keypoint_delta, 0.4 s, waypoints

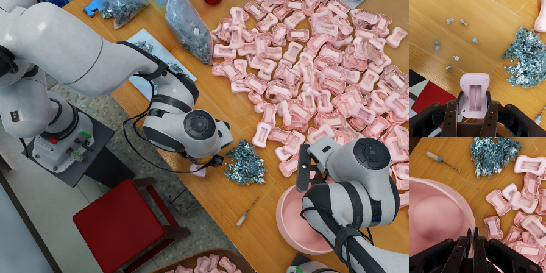R 327 967 158, 1 100 1, 17 -1 99, 8. L -13 1024 233, 0 100 0, 96 0 -30, 42. Camera 1125, 0 96 30, 100 0 0

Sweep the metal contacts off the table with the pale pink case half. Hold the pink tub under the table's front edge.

R461498512498500508502500491 L516504528463500516537500485
